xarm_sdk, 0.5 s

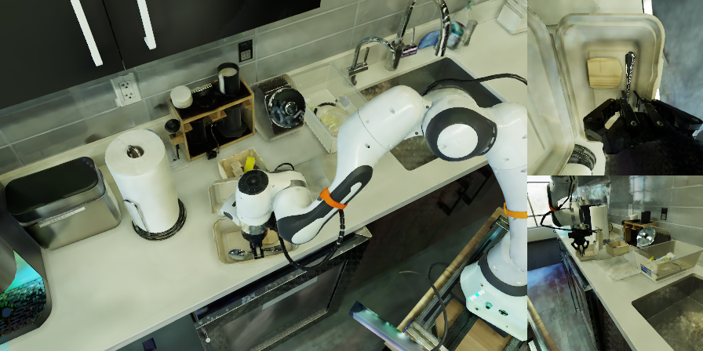R 523 383 24, 0 0 -100, -84 54 0, 22. Camera 106 758 1164, 42 -41 -81, -70 -72 0
arm.set_servo_cartesian([523.2, 383.1, 24.1, -179.7, 0.0, -122.5])
arm.set_gripper_position(213)

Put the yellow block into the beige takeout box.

arm.set_servo_cartesian([534.4, 366.9, 130.2, -179.4, -1.5, -117.1])
arm.set_gripper_position(114)
